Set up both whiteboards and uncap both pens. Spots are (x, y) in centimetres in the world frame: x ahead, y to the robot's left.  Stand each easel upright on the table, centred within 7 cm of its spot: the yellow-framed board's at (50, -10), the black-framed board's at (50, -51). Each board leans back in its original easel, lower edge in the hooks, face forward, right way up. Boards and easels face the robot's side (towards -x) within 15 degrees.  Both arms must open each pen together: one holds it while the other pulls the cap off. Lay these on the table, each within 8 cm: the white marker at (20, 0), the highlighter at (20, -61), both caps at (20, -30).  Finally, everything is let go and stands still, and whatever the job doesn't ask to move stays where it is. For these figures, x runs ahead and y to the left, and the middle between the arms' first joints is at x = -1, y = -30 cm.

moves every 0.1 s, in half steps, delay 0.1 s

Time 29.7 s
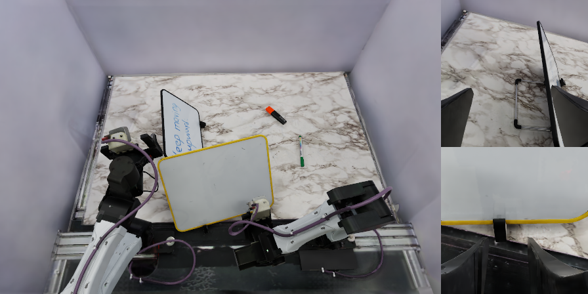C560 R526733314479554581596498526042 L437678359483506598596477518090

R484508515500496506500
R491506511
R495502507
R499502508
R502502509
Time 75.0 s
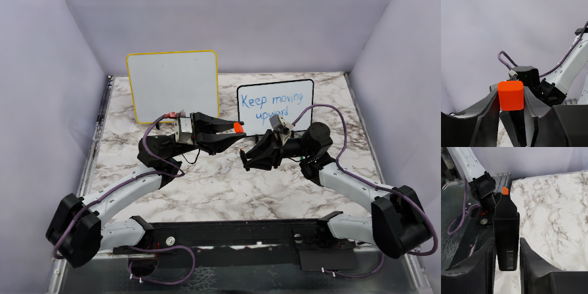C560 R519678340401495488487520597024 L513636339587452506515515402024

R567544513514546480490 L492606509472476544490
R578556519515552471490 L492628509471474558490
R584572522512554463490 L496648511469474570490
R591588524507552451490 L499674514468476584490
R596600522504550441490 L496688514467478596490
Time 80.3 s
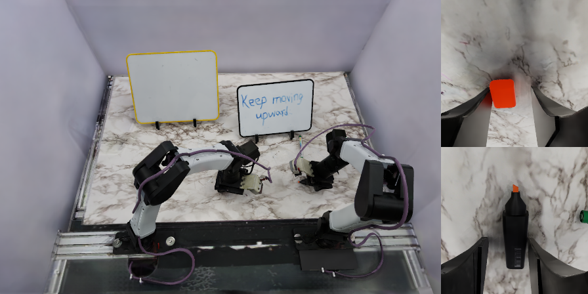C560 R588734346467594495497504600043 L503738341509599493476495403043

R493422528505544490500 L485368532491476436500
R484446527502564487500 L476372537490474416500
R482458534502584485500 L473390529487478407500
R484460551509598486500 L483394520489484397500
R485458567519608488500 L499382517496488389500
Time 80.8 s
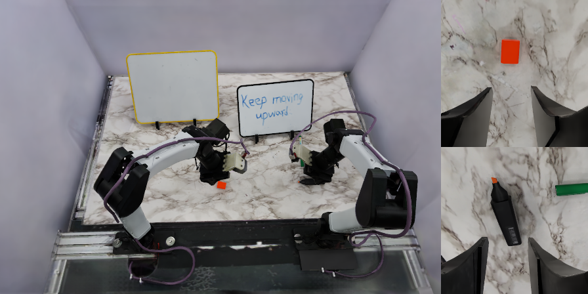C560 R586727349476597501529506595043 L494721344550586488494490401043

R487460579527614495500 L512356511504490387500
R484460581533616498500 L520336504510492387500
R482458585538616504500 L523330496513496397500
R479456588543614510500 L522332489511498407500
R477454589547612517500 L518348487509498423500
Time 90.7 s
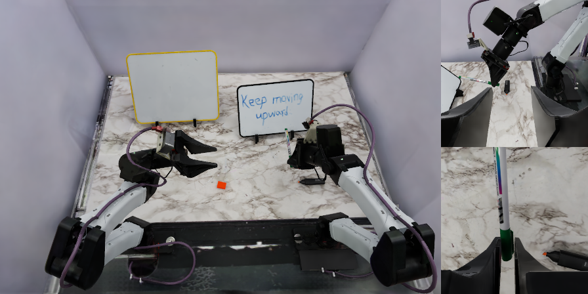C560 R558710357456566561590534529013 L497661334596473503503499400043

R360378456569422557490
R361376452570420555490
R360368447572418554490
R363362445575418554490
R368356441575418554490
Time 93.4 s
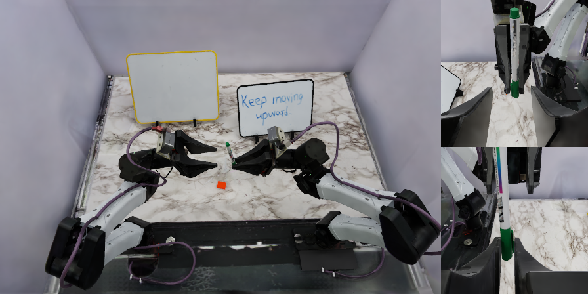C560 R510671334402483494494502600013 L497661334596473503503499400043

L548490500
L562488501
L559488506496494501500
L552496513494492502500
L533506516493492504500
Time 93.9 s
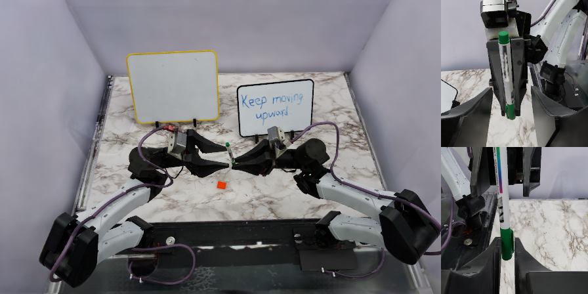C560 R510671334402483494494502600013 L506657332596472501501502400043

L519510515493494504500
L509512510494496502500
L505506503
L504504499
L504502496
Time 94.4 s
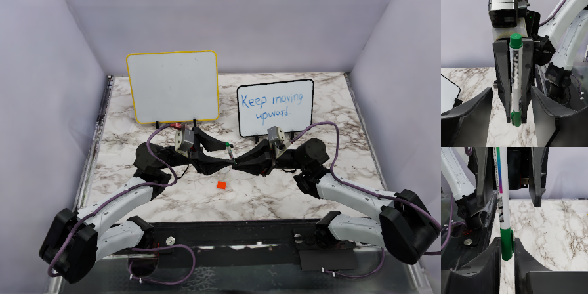C560 R510671334402483494494502600013 L508658335596473504504499400043

L504502496
L504502496
hold
hold
hold
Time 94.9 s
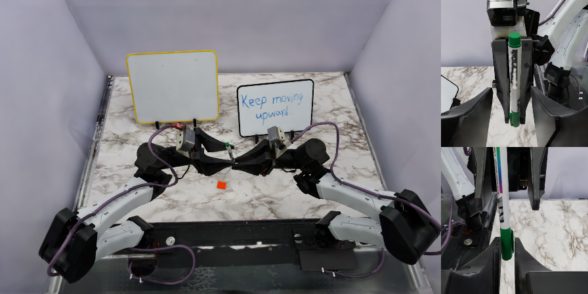C560 R510671334402483494494502600013 L509659334596473504504498400043

hold
L500498500501500501460
L500498500501500501460
L500500500500500500470
R500502494 L499502501500498500492
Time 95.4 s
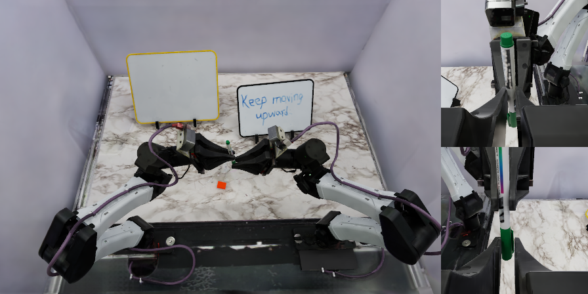C560 R510671335402483496495502600013 L509658334596473504504499400009

R502502496 L499500501500498500492
R500504494 L499500501500500500492
R500502494
R502502496
R502502496
R500502497
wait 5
R502524496492498491490 L496478498509498492492
R500546494484496485490 L492454497516496485492
R501568492476494479490 L486430493524492479492
R502588490469494474490 L482408492531490472492
R504604486464492468490 L477390489539490466492
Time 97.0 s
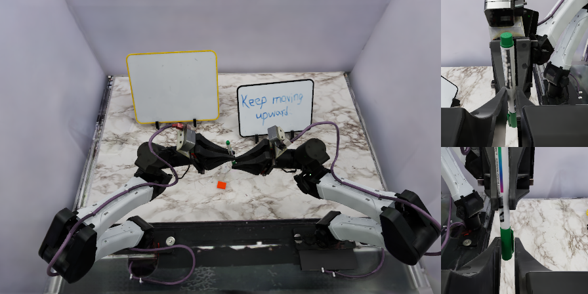C560 R510672335402483496495503600013 L509658334596473503503499400009

R505620482457490463490 L471370485545488460492
R507626481456490462490 L468362482548486458492
R507604481462492469490 L470378481542488463492
R506558495478500482490 L480432486524492476492
R503534503488502489490 L488466495512494487492
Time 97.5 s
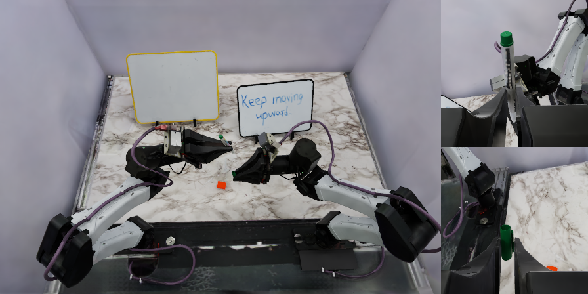C560 R511687331400498491491523597013 L506641332590457501509518402009

R501522507493504493490 L493480498506496492492
R499518508496504496490 L494486500505496493492
R501516510496506496490 L494486500506496495492
R501514510497506497490 L494486500506496495492
R501512510497506497490 L496490498504498496492
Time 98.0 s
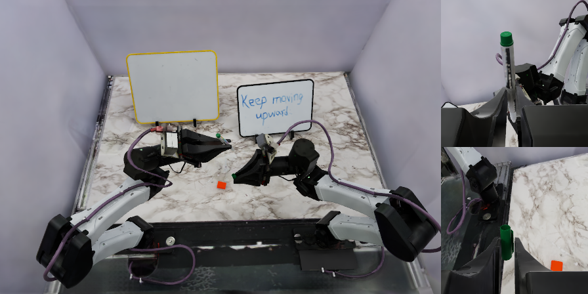C560 R511688331400500490490526596013 L505640332589455501511519403009

R499512508 L497490497
R499508508 L497494497
R501504507 L499496499
R501500507
R501498504
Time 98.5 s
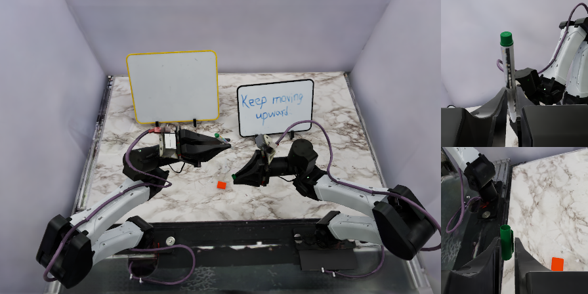C560 R511690331400501491492527596013 L505639331588453501512521403009

hold
hold
hold
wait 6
R503506503498504494490 L491514502497492505492
R504518507497508487490 L483526505497484508492
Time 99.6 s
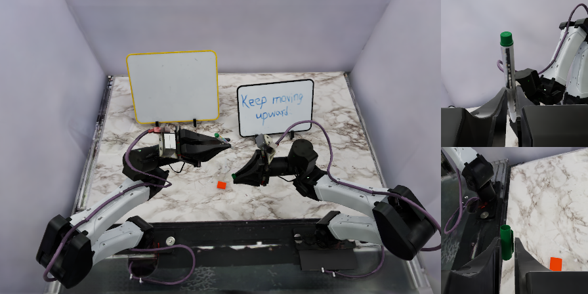C560 R511690331400501492493527596013 L505639331588453501512521403009

R506542516492516470490 L463554509493468519492
R508560527489524457490 L451586520487454528492
R509576535490526437490 L446624532479446543492
R510582539493526423490 L449644542473444551492
R515592538497518409490 L449666553468442563492
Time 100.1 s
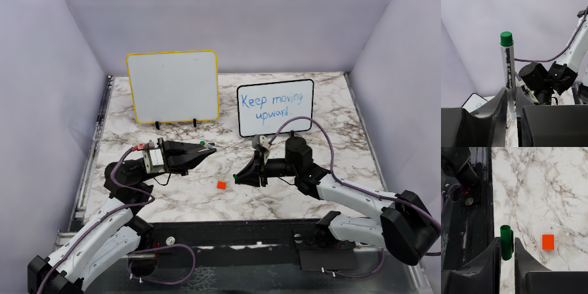C560 R512698336403525505513530594013 L493640327589458519533528410009

R523608535499514399490 L446682556463442570492
R532618530501504392490 L434696555462442584492
R540612524504496390490 L419688545466444591492
R540596521506488398490 L406680532470452602492
R538582519508484410490 L398684523468460609492
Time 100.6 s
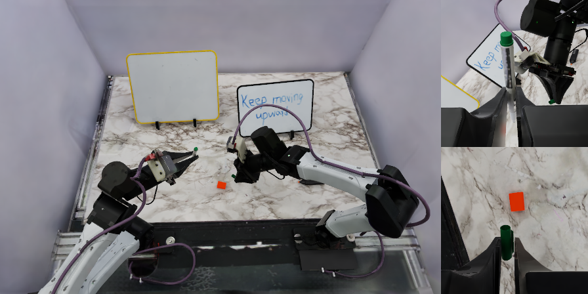C560 R513717343435576508530516594013 L481664336584500555552533421009

R537584515507482427490 L391686516465472614492
R533590511507482438490 L392688510459484616492
R522580507504486459490 L391680506453500616492
R510566505504490475490 L391668497449514612492
R495542507505494490490 L394652492447532603492
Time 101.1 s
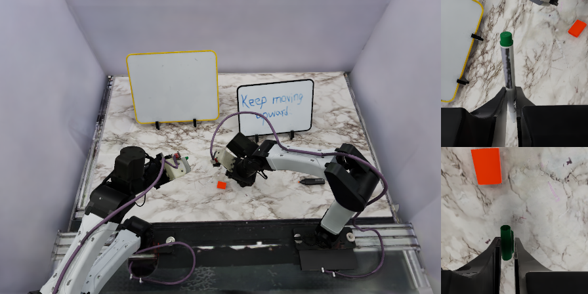C560 R520734344467594504525504597013 L461694341552562559538545419009

R490532506504496499490 L399640488443544593492
R489524502 L406636487440556580492
R490520498 L410632489435562568492
R490512498 L426630488440562550492
R489510499 L437628489445560538492
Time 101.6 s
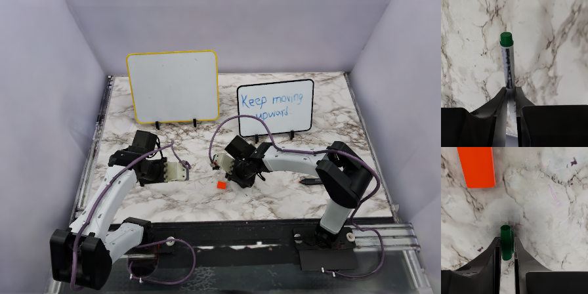C560 R519737345467594506524502597013 L442722342518597515499516401009

R492510497 L462602491465546520492
R492510497 L481588490480534510492
R493508495 L495570486490520501492
R493504495 L501560480493512498492
R496500498 L504544478492508497492
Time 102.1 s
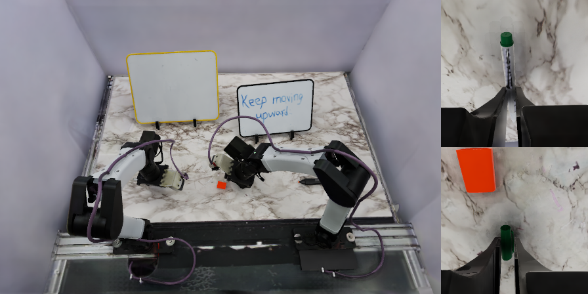C560 R519738345467594506523502597013 L436735344508600501480503402009

L504532475490504495492
L505524472489504496492
L503524468486502496492
L505524463486502496492
L505524463485502495492
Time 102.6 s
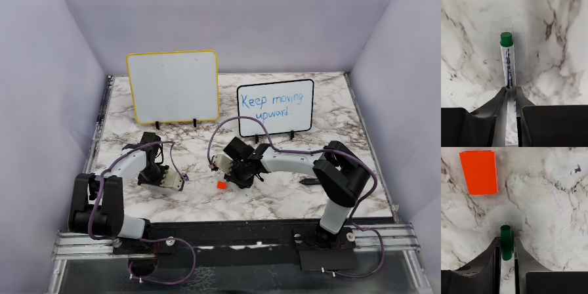C560 R518738345467594506523502597013 L436737345508600502478504402009

L505520466488502495492
L507512478490502495492
L508506488496502496492
L507502493
L506502495
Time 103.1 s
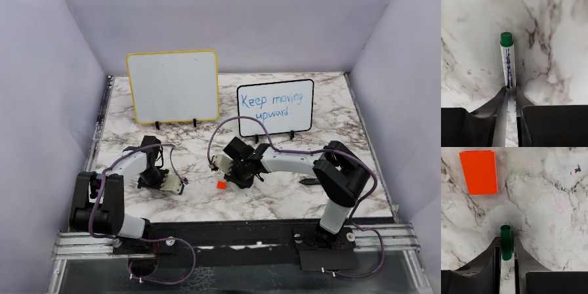C560 R518738345467594506523502597013 L436739342509600498477500403009

L506502495
L506502495
L506502495
L504502496
L503502495
L503502495
L504502496
L506502495
L503502495
R499500501500500500520 L503502495497498497520
R500500500500500500520 L503502495497498497520
R500500500500500500518 L504502496497498497518
L499502487494498500500
L501502486493498501500
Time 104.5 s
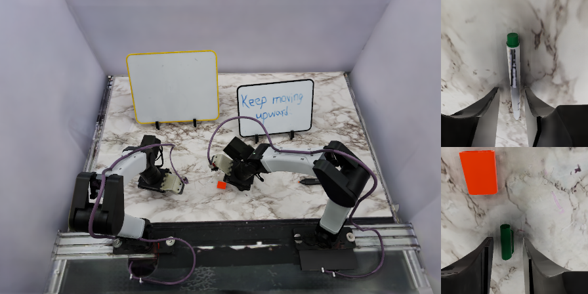C560 R518738345467594506523502597031 L436739343510599500477503403027

L499502487493498501500
L499502487493498501500
L499502487494498500500
L499502487494498500500
R500480500 L499482487493498501500
R500458500 L499462487493498501500
R499412501 L498416489
R497368503 L494370508
R496342504 L493342528512498505500
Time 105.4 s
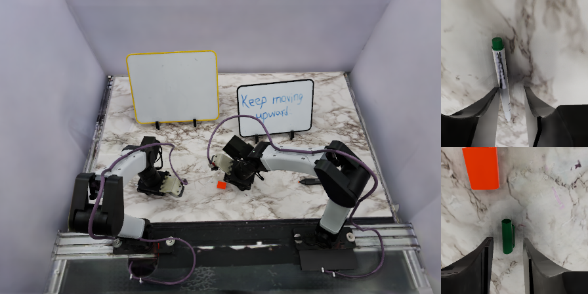C560 R518732345468595505523503597031 L437733338512599491477494403027

R504344496 L491342524512498505500
R516382485 L487378506507498507500
R524420479492500491500 L486406499502498509500
R524456476492500491500 L484438500504498510500
R520472480495500494500 L487456509508498509500
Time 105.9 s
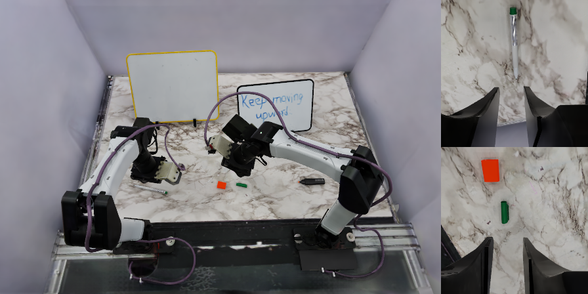C560 R517710347466594507523501597031 L438713339514599492477495403027

R514482485 L486468518512498508500
R508482491 L487470522515498508500
R503482492 L487470528517498507500
R502480493 L488472529518500508500
R500480494 L487474528517498507500
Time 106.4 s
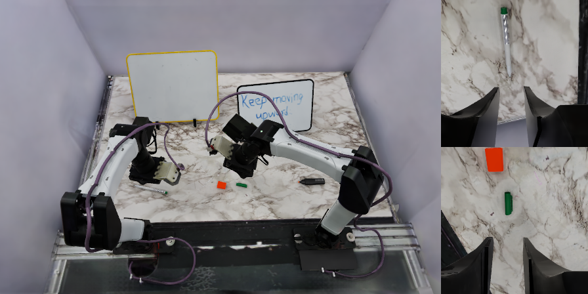C560 R518710345468595505523502597031 L438712339513599492477495403027

R497482497 L489482521512500508500
R496488498 L491492514507498507500
R497496500 L494498508
L495502507
L500502506
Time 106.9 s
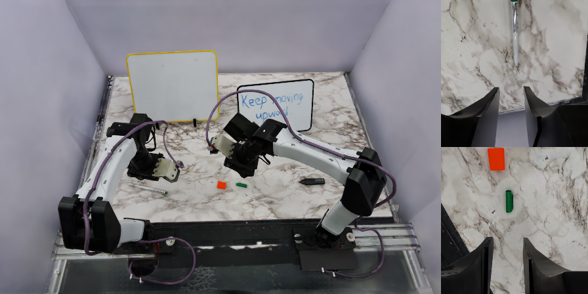C560 R518708345467594506522502597031 L436709341510599496478499402027

L502502506
L502502506
L503502503
hold
hold
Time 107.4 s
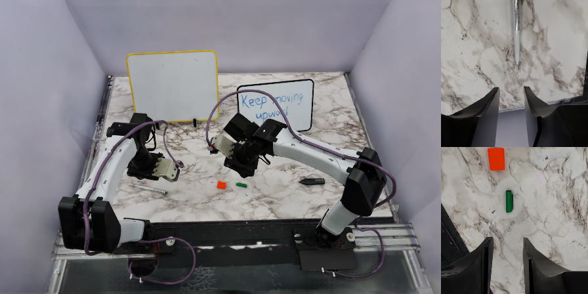C560 R518708345467594506522502597031 L436709341509600497478499402027

hold
hold
hold
hold
hold
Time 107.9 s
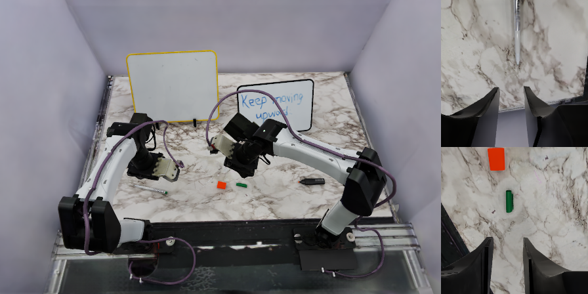C560 R518708345467594506522502597031 L436709341509600497478499402027

hold
hold
hold
hold
hold
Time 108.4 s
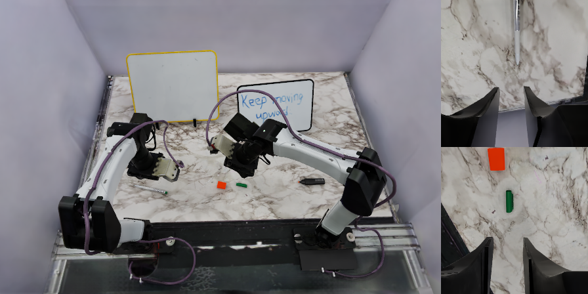C560 R518708345467594506522502597031 L436709341509600497478499402027

hold
hold
hold
hold
hold
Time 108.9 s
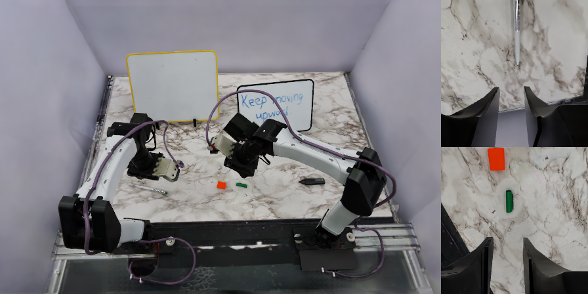C560 R518708345467594506522502597031 L436709341509600497478499402027

done
